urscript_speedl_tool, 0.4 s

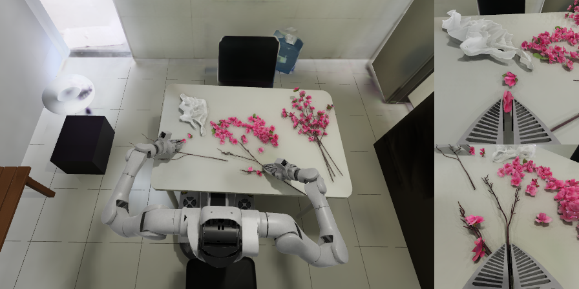R 317 1343 601, -51 72 48, 60 -10 79, 4. L -188 1337 760, 49 67 56, 83 -14 -55, 15. Camera 1367, 2 87 49, 100 -2 0

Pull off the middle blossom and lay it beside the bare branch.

speedl(in_tool([0.000, 0.000, 0.000, 0.00, 0.00, 0.00]), a=5) # right
rq_move(255) # right
speedl(in_tool([0.015, 0.002, -0.022, 0.00, 0.01, 0.00]), a=5) # left
rq_move(174) # left
